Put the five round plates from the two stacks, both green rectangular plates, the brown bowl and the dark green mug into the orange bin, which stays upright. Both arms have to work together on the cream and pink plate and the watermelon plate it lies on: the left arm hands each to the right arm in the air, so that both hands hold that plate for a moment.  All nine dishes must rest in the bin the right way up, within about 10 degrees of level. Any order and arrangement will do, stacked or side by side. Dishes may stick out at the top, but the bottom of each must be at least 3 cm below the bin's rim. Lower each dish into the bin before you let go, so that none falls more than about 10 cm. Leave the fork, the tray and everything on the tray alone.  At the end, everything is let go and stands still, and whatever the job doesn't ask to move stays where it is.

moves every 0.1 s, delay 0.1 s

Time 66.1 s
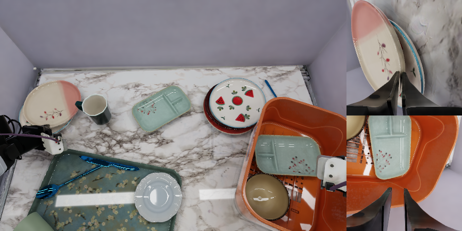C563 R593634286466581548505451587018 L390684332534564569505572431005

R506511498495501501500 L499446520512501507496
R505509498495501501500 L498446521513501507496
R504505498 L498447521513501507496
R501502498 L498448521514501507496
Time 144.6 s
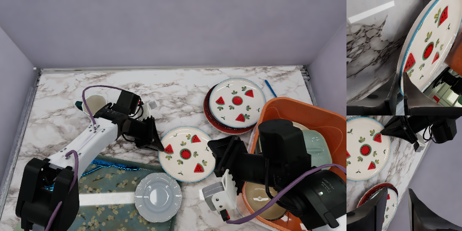C563 R521636293426562528455425548031 L490689314567574503574433499008

L495494495498500500493
L495488492497500500493
L495475491496500501493
L495462489496500501493
L496449491497500501493
L496439494
L499437500503500498493
L500438504506500497494
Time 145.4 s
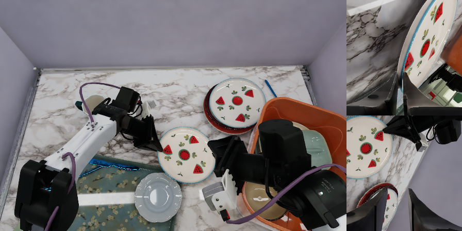C563 R521636293426562528455425548031 L488683313564577499577436503007

L501447503506501495494
L504451502506501493494
L505453502506502492494
L507455502506502491494
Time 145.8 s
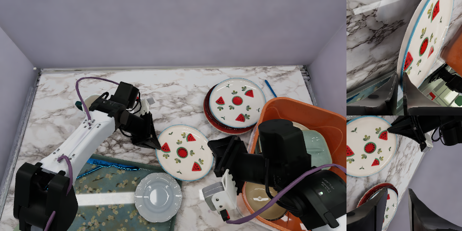C563 R521636293426562528455425548031 L487681313561580500580439504007

L507455502506502491494
L507455503506502491494
L508457503506502491494
L508463501506502491494
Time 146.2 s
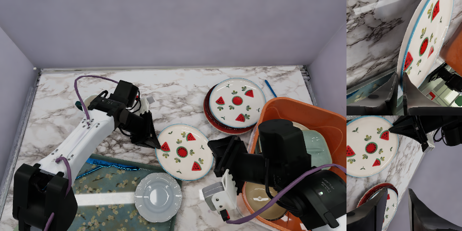C563 R521636293426562528455425548031 L487676314561579502579439502007

L507475499503502492494
L506489497500502494494
L504502498497501496494
L502509499497500498494
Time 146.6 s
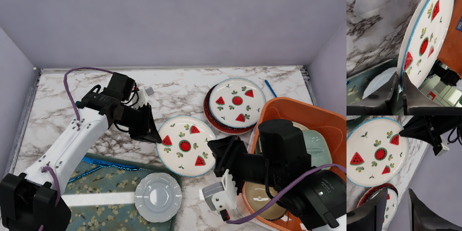C563 R521636293426562528455425548031 L489667314566575505575434497007

L501510500
L500511500
L499511501
L499511501
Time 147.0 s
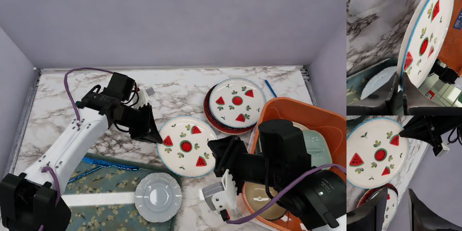C563 R521636293426562528455425548031 L489667313567574504574433497007

L499511500
L499511500
L499508499
L499504499
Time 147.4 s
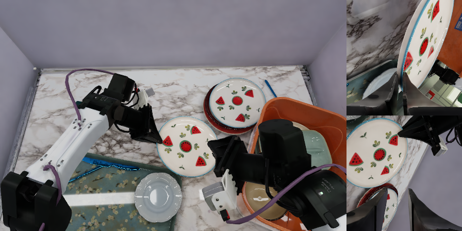C563 R521636293426562528455425548031 L489669314567574503574433498007

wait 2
L500498500
L500498500
R494503508501501501500 L496484502500500498494
R488507516503502501500 L493470504500499495494
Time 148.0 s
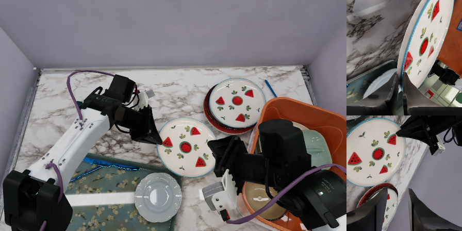C563 R521636294426561528455424548031 L489670313567574503574433499007

R486511516502502501500 L485460512501497491494
R488514513 L481455519504496488494
R490513505498501500500 L481456520505496487494
R494511501 L488467512504497490494
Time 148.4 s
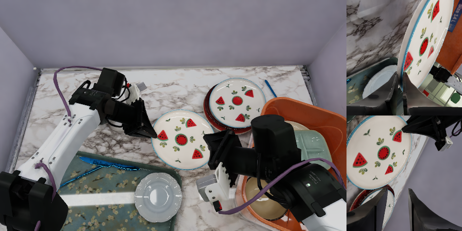C563 R519637299426560531456422546031 L483663319572569507569428503007

R496512498496501500500 L494467506503498492494
R497511496496500500500 L497467503503499493494
R497510495497500500500 L498464502504500493494
R497510495496500500500 L498461502505500493494
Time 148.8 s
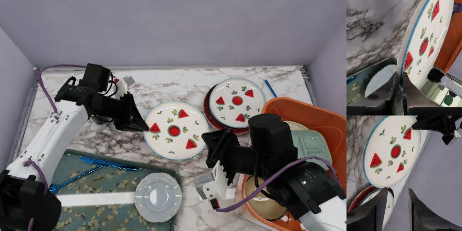C563 R518638299426560531456423546031 L479660321575566510566425506007

R498511495496500499500 L497463502505500494494
R498511494496500499500 L496465501505499495494
R498511494496500499500 L497466501505499496494
R498510495496500499500 L498465500506500496494
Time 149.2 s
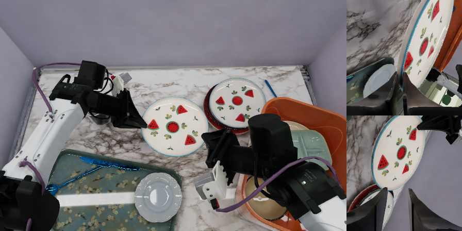C563 R518638299426560531456423546031 L477658322576564511564423507007

R499509496497501500500 L498463500506500496494
R500505498 L498461500507500496494
R501503499 L499463499507501496494
R500498501 L501466498506501497494
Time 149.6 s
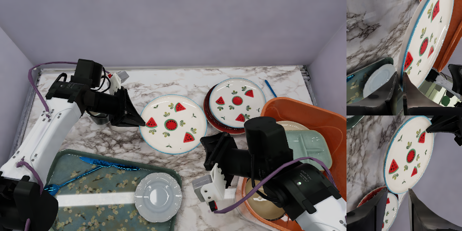C563 R518641298427562529456425550031 L476656323576563513563423507007

R500496501 L502467497506501497494
R500496501 L503468497506501497494
R500496501 L503470496506501497494
R500497500 L503470496506501497494
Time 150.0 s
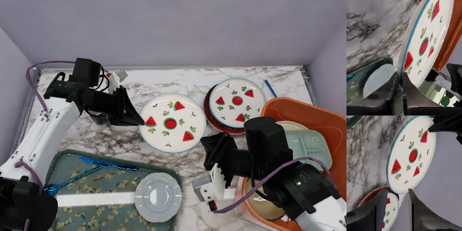C563 R518641298427562529456425549031 L476655324576563513563423507007

R500497500 L503471497506501497494
R500497500 L503477497504501498494
R500498500 L502487499
R500498500
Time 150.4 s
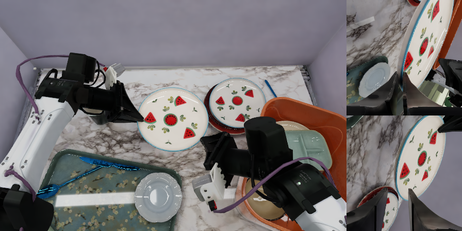C563 R518641298427561529456425549031 L476646323579559517560420500007

R500498500 L500509500
R500498500 L499511500
R500498500 L499511501
L499511502
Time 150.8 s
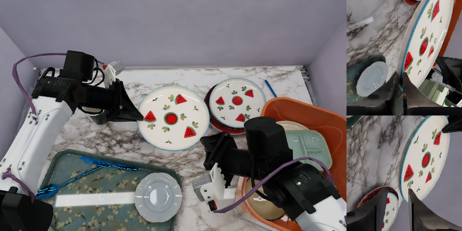C563 R518641298427561530457424549031 L476645322579559516560420501007

L499510502
L499510502
L499510502
L499510502
L499510502
L499509502
L499508502
L499505501
L499503501
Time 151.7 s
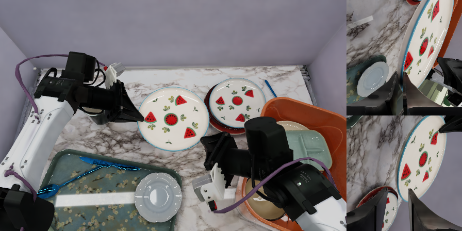C563 R518641298427561530457424549031 L477647323579560515560420502007

hold
hold
hold
hold
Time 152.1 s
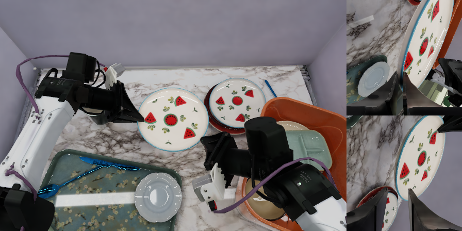C563 R518641298427561530457424549031 L476648323578561515561421503007

hold
hold
R497500502502500502500
R494500505503500505500
R493505505503500505500
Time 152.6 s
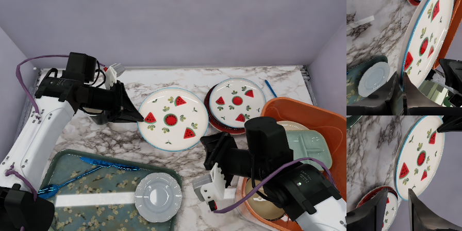C563 R517640299426560531457423547031 L476648323578561516561421503007

R493512504500500504500
R492515503498499503500
R491515504
R490518504497499501500
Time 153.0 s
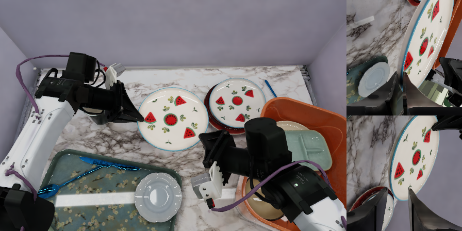C563 R516640301425556534460420545031 L476648323578561516561421503007

R490522504495499500500
R491523502495499500500
R493522503495499500500
R494520503496500500500
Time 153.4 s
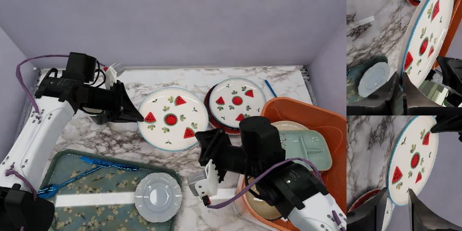C563 R514642302424556533460420544031 L476648323578561516561421503007

R494521502495500499500
R494522501495500499500
R496521500495500499500
R497519501495500499500 L500498499
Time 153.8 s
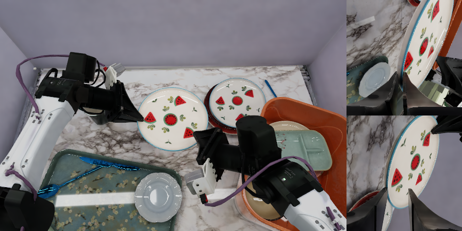C563 R513643303424556533460420545031 L476648323577561516562421503007

R497518500496500499500 L501498498
R497517500496499499500 L501498498
R497517499496500499500 L501498498
R497516499496499499500 L501497499
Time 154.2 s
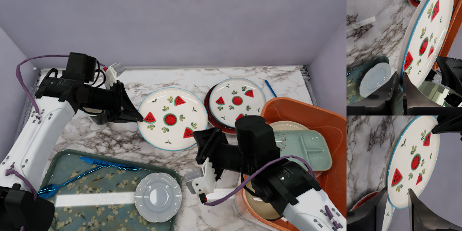C563 R513644303424556533460420545031 L476648323577561516562422503007

R498515499496499499500 L501497498
R499512499497500499500 L501497498
R500506498 L502497498
R500499498 L501497498
